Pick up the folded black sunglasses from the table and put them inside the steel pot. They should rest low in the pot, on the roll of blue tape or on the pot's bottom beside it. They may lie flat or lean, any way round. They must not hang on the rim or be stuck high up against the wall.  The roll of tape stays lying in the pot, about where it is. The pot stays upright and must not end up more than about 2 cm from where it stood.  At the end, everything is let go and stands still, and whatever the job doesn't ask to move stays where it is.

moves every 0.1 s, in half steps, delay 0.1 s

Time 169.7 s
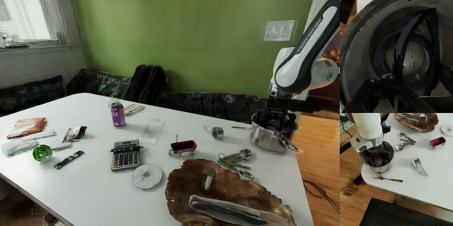C525 R605598406500600499407500537060e627440343

hold
hold
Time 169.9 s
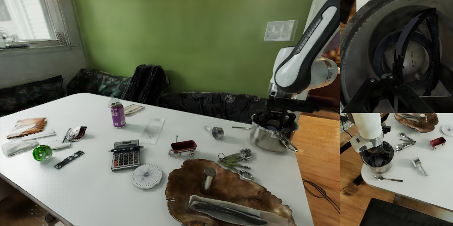C525 R605598406500600499407500537060e627440343

R502500500500500500514
R502500500500500500510
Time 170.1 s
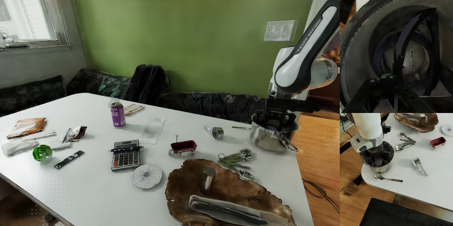C525 R605598406500600499407500537060e627440343

R502500500500500500510
hold
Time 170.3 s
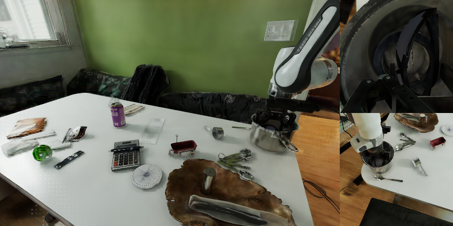C525 R605598406500600499407500537068e627440343

hold
hold
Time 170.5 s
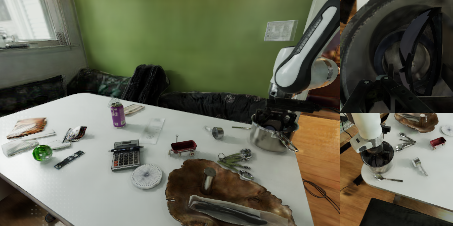C525 R605598406500600499407500537070e627440343

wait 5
R500488498
R501476496
R501448496
R501418494
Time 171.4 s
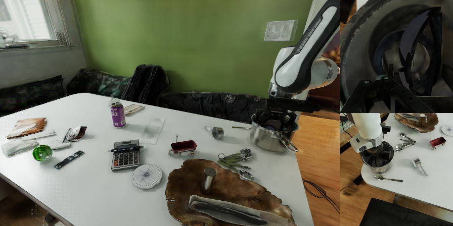C525 R605597407500600500407500537070e627440343

R504386489
R507364484
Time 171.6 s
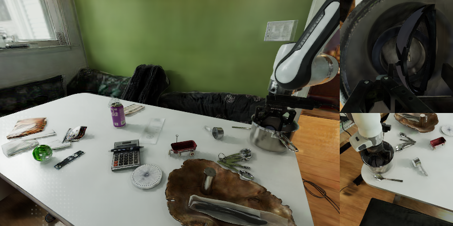C525 R605595408500600500407499537070e628439342

R508360480
R512366477
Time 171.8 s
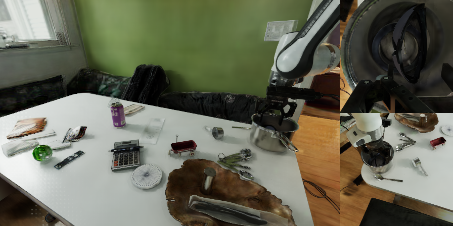C525 R604584409499600500407499537070e630434335

R514398477
R516428477
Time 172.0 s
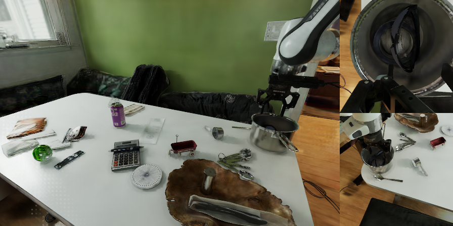C525 R603577409499600501407498537070e632431329

R516460477
R516480478
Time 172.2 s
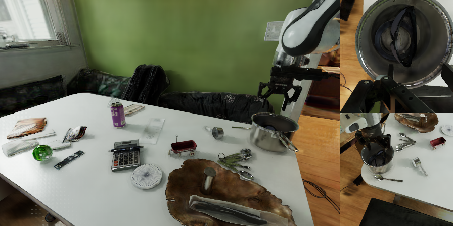C525 R603570409498600501407498537070e635428324

R516490478
R517494480
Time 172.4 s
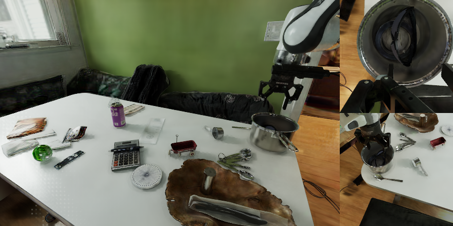C525 R603569409498600501407498537070e635428323

R511492486
R506492489
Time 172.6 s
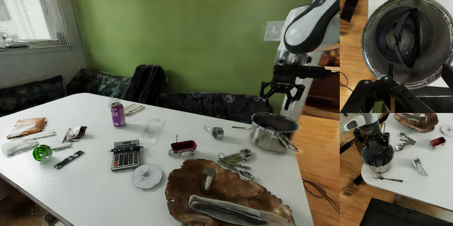C525 R605569407499600500407499537070e635428322

R501492494
R497496496
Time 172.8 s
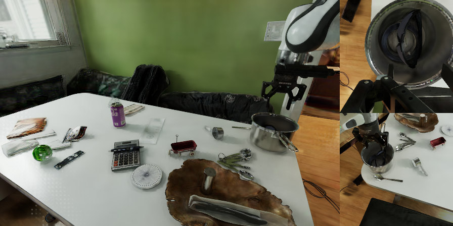C525 R605568407500600499407500536070e636427322

hold
hold
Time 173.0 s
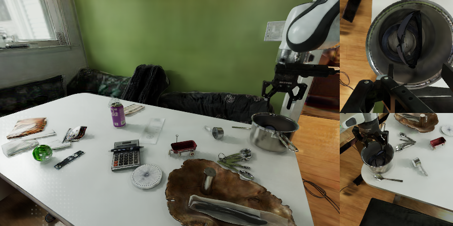C525 R605567406500600499407500536070e636427321

R500504502
R501502504
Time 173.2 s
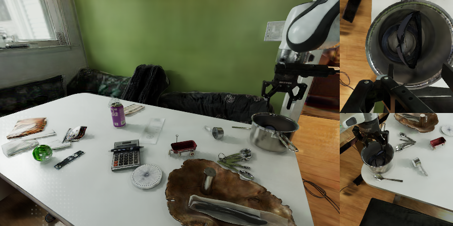C525 R605567406500600500407500537070e636427321

R501502504
R500502502
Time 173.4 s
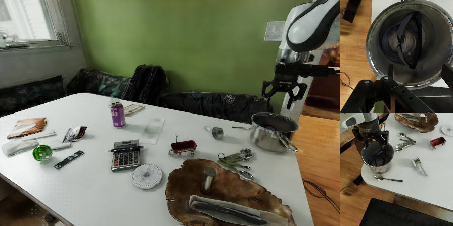C525 R605567406500600499407500537070e636427321

R498502502
R498502502
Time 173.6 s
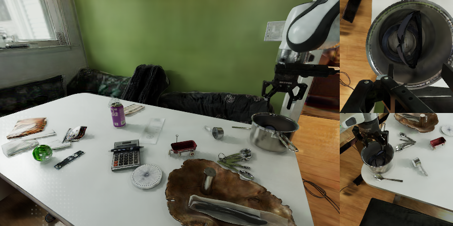C525 R605567406500600499407500537070e636427321

R498502502
R498502502
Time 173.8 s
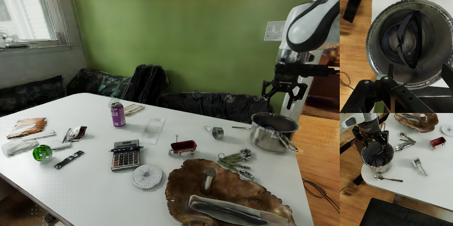C525 R605567406500600499407500537070e636427321

R498502502
R498502502
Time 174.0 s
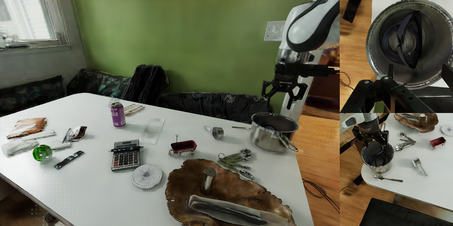C525 R605567406500600499407500537070e636427321

R498502502
R498502502
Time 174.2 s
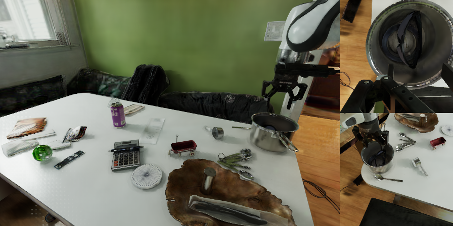C525 R605567406500600499407500537070e636427321

R498502502
R498502502
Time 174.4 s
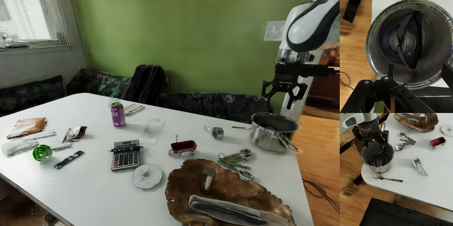C525 R605568406500600499407500537070e636427321

hold
R499502504
R499500504
done
